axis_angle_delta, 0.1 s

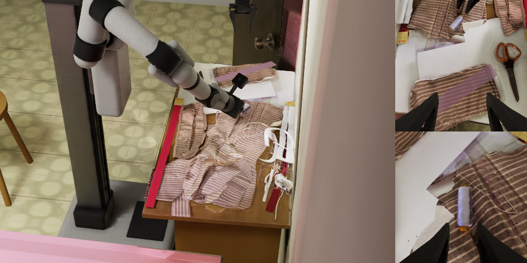R 461 40 44, 35 66 -66, 84 -53 -9, 28. L 444 296 203, 5 -64 -77, -100 -9 0, 51. Base. Camera 592 -1773 1453, -11 76 -64, 99 15 0

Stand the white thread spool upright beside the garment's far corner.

right position: 0.2 0.3 -0.2; rotation: 0.33 0.86 -0.39 1.6; gripper: 2.9
left position: 0.0 0.0 0.0; rotation: -0.14 -0.99 0.09 0.1; gripper: 5.2
base: 0.0 0.0 0.0
